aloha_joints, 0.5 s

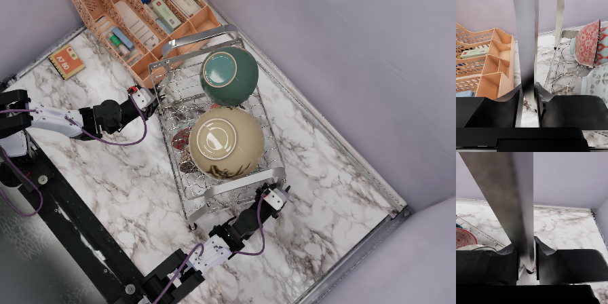R joints -2 108 50 52 -7 -2, 519 -293 144, 99 10 -11, 10 -99 3, 20. L joints -29 99 39 51 -27 4, 432 153 135, 99 -4 -14, -6 -99 -14, 23. Camera 222 -401 1592, 16 19 -97, 75 -66 0
[-0.513, 1.721, 0.679, 0.892, -0.472, 0.064, 0.27, -0.027, 1.877, 0.877, 0.909, -0.126, -0.042, 0.23]

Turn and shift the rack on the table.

[-0.474, 1.750, 0.746, 0.864, -0.420, 0.103, 0.15, -0.011, 1.803, 0.784, 0.912, -0.048, -0.004, 0.09]
